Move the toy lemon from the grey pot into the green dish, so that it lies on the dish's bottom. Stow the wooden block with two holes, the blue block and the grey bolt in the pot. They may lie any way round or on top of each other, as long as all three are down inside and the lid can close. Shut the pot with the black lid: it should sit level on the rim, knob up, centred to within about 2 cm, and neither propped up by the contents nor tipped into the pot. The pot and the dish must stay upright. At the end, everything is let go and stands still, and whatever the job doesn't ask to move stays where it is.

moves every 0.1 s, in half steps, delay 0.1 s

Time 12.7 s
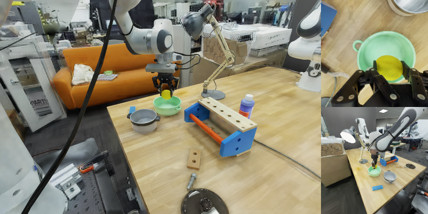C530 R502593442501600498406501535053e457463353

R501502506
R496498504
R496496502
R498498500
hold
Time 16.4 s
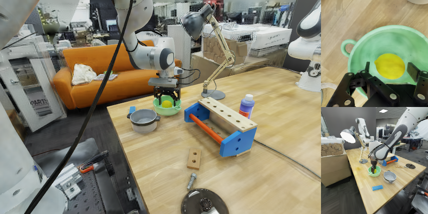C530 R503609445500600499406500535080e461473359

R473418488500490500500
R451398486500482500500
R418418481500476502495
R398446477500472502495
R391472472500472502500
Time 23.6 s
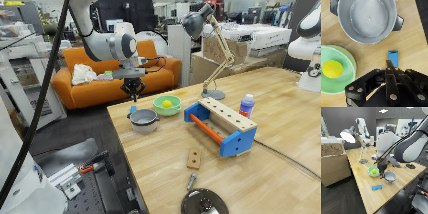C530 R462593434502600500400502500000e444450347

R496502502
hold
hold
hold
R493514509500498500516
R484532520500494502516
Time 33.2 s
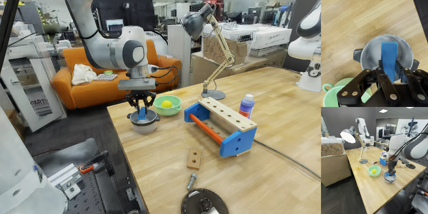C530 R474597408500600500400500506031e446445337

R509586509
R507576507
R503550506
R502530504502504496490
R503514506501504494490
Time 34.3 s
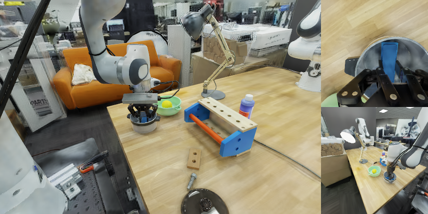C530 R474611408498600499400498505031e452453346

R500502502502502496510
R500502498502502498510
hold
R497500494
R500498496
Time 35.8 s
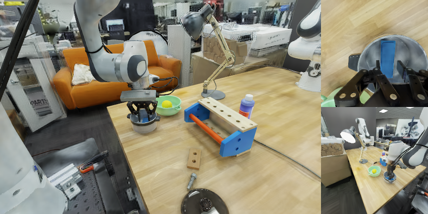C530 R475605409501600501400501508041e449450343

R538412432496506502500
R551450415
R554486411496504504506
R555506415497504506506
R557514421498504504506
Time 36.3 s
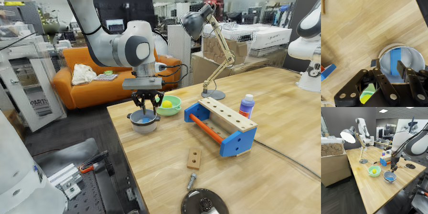C530 R484593398502600500401502515043e444441330

R541510446
R542512450502500504504
R546516450502500504500
R555522441502502504500
R546520454
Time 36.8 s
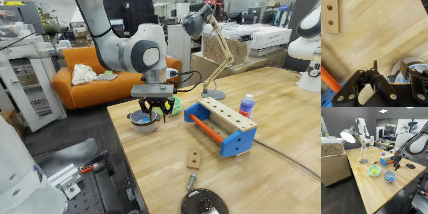C530 R493595386501600499402501519052e448441328

R548526451502502502505
R550528451502502502505
R557532445
R546528456
R550528453502500504500
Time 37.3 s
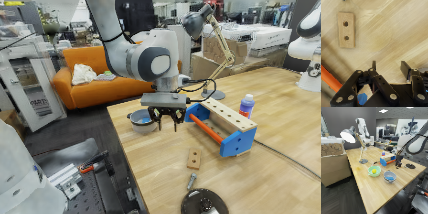C530 R503599375501600499403502522056e452443326

R554530453502502504500
R563532446
R555528459
R555528463502502502508
R551528467502502502508
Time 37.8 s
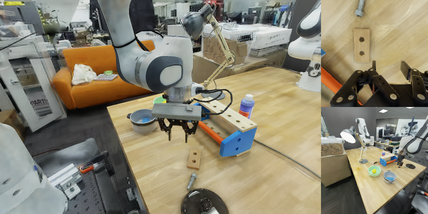C530 R511602364501600499403501525057e457444324

R549526469502502502506
R548526472
R544522476
R535520487
R529518491
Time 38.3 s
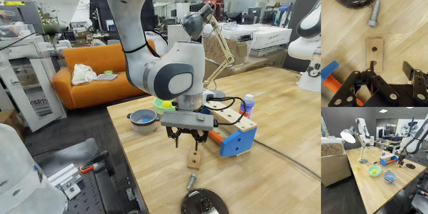C530 R518605357501600498404501528064e462447323

R526516494502498504500
R526516494
R525514492
R525514492
R525514490502498502500
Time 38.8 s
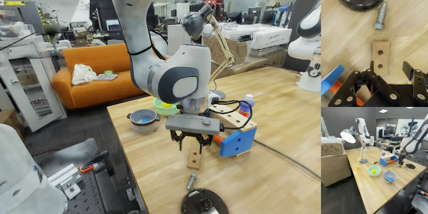C530 R521606355501600499404501529064e464448322

R520514494
R516512499
R514512503
R512510505
R512510505
R512508505
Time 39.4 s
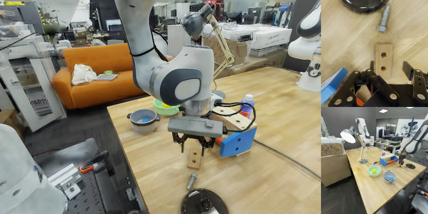C530 R522607354501600499404501529064e465448322

R510508503
R508506503
R504504502
R500502504
R496500504
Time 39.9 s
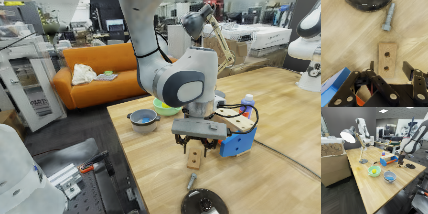C530 R524608354500600499404500528064e467450322

R494498505
R496496502
R498496500
R498496498
R498498498
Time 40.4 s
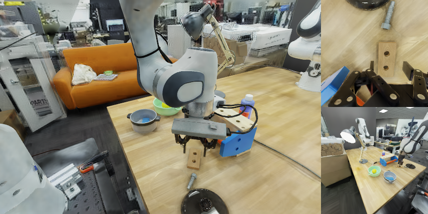C530 R524609354500600500404500528064e467450322

R498498498
R498498498
R498498498
R502506500
R506516501
R506524499
R506532499
R506532499
R504528500
R506520499
R508514499
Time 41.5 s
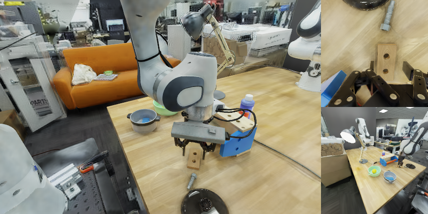C530 R523612354499600500404499528064e469452323

R508510499
R510508499
R508508499
R506506497
R504504498500500500460
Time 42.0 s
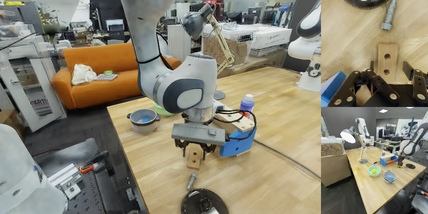C530 R524613354500600500404500528064e470452323

R502502500500500500460
R500500500500500500460
R500498500500500500460
R500498500500500500460
R498498500500500500460
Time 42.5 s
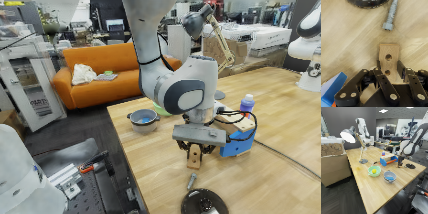C530 R524613354500600500404500528039e470453323

R498498500500500500460
R498498500500500500460
R498498500
R498498500
R498498500
R498498500
R494468497
R487438493
R463412517500504500490
R437392540
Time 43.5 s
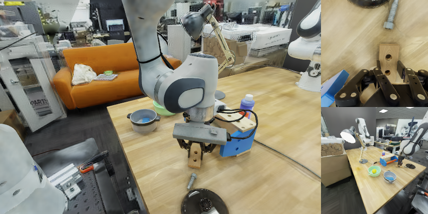C530 R525611354501600500404501528039e468452323

R417406560498506502490
R408426569498508504490
R404448569498508504490
R424468547498508504490
R430476545498508504490
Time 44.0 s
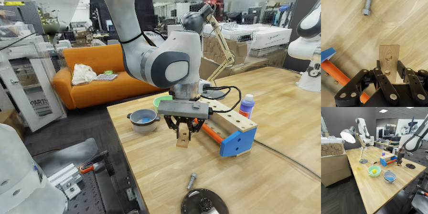C530 R514599366501600501404501529039e457444323

R430478549498510504490
R423478559498510504490
R434478548498508502490
R432478550498508502490
R430476550498508502490
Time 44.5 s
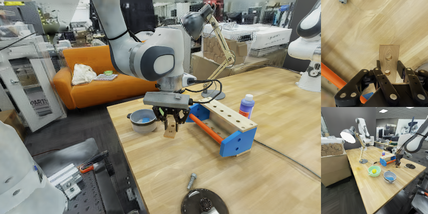C530 R504597377501600501405500531039e452442325

R425476557496508502490
R436478546496508502490
R436476548496508502490
R436476552496508502490
R433476560496506502490
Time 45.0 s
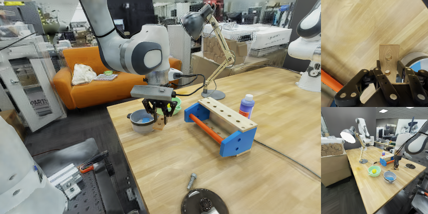C530 R494595387500600501406500534039e448442328

R444478549496506502490
R442480551496506500490
R444482549496506500490
R446484549496506500490
R450484547496506502490
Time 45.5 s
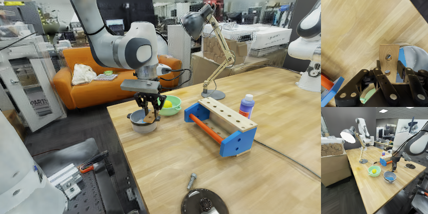C530 R484593398500600502407500536039e444441330

R461488536496506502490
R468496527496506502490
R474504520496504502490
R476510518494504503490
R478514518494504503490
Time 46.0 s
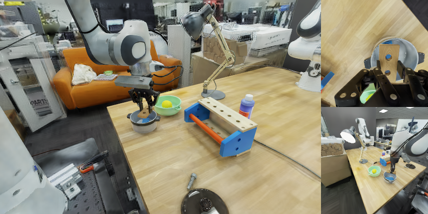C530 R478592404500600502407500537039e443441332

R478516518494504503490
R480516518496504500490
R482514518
R484514518
R489510515
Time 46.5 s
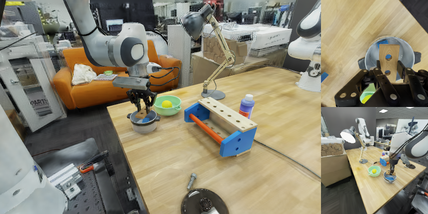C530 R475594406500600501407500538039e443443334

R493508511
R495506509
R497504506
R497504506
R497504506
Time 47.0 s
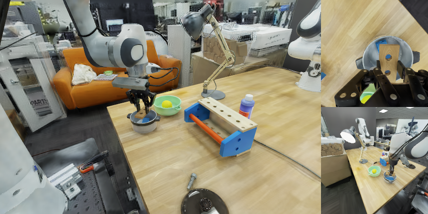C530 R474594407500600501407500538039e443443335

R496504504
R498504502
hold
hold
hold
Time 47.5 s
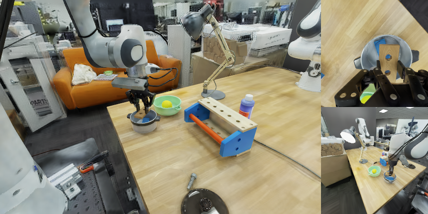C530 R474595408500600501408500539039e443444336

hold
hold
hold
R500516504
R503534510
R503554510
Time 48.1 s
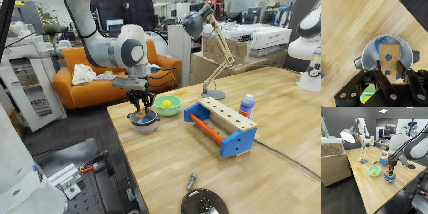C530 R474596408500600500408500539039e444444337

R503568510
R503564510
R501556510
R501538508
R499524506
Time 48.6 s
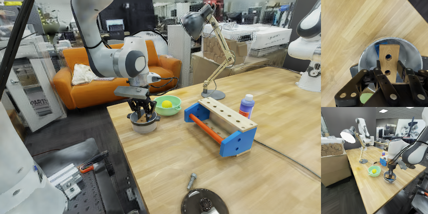C530 R474605407500600498408501539039e447449343

R501512506
R501504506
R501502506
R501500506
R501500506
R501500506
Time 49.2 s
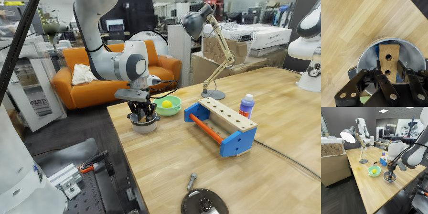C530 R474607407500600498408500539039e448450344

R500502504504500500514
R498502500502500500510
R498502498500500500510
R498502496500500500505
R498500496
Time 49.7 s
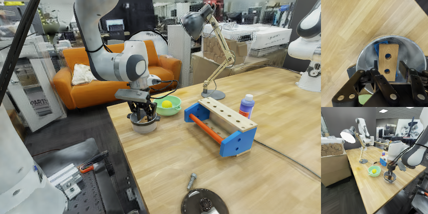C530 R474608408500600500408500539050e448451344

hold
hold
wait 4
R498470496
R497442490
R502408476500502500500
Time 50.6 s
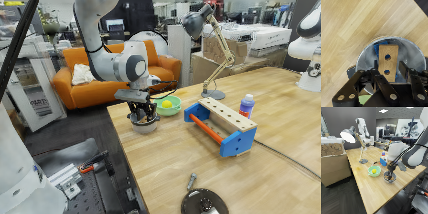C530 R474607408500600500408500539049e448450343

R506382459
R520402434498504504500
R532432415
R541466402496502504500
R543490398
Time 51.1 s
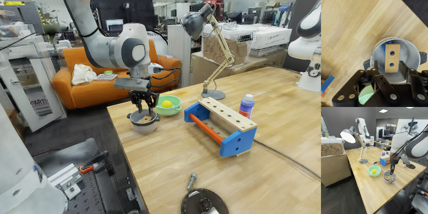C530 R479594402502600501409501542049e443442333

R543500402
R546504407500500504500
R548504413
R548504413502500502500
R551502415
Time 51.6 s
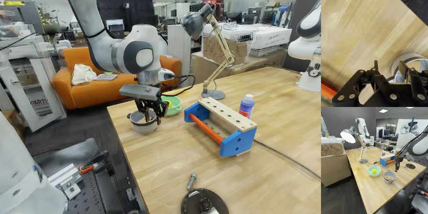C530 R488596384501600498411501545049e445440327

R551502415502500502500
R551502415
R551502415504500502500
R553504415
R553504417504500502500
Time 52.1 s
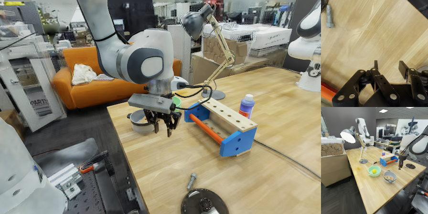C530 R498598369500600498412501547049e448440324

R553506417
R553508417502500502495
R553510417502500502495
R553514419
R553520421502500502500
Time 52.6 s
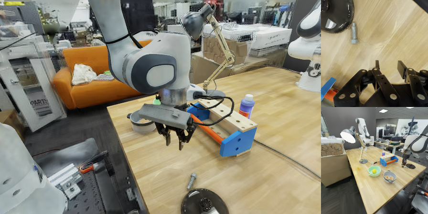C530 R507599353500600499413501550044e452440319

R552524427
R547524438
R544522450502498502500
R535518467
R530522477
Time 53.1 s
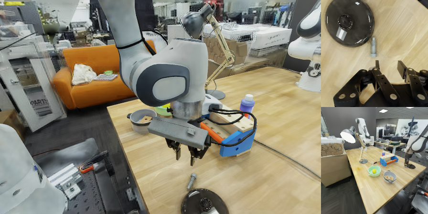C530 R514602340500600498414501551044e456442316

R527524484
R525526486504498502500
R523524488
R523524488
R521522490
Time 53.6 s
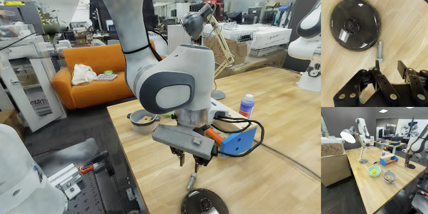C530 R517604336500600498415501552044e460443316

R521522492
R519520492
R518516496
R516512499
R514508501
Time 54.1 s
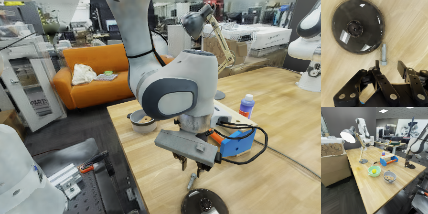C530 R518607334500600499415501552044e462445316

R512508503
R512506503
R510506503
R506506503
R502504504
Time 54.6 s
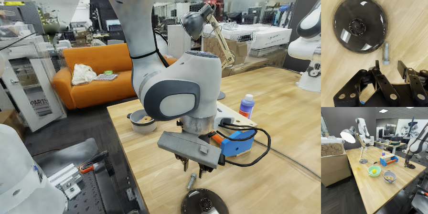C530 R519607334500600500414500551044e464446316

hold
hold
hold
hold
hold
